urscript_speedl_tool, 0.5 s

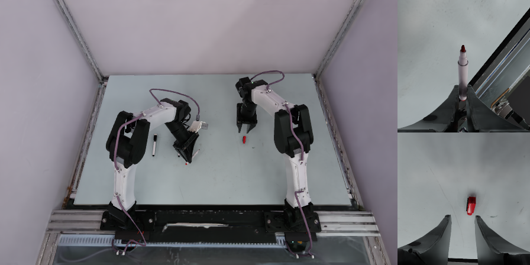R 169 921 565, -4 100 5, 99 4 -10, 31. L -68 902 416, 49 77 -41, 60 -64 -48, 8. Camera 974, -3 86 51, 100 3 0

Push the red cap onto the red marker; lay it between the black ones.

speedl(in_tool([0.002, 0.000, 0.000, 0.01, 0.01, 0.00]), a=5) # right
rq_move(164) # right
speedl(in_tool([0.000, 0.000, 0.000, 0.00, 0.00, 0.00]), a=5) # left
rq_move(255) # left
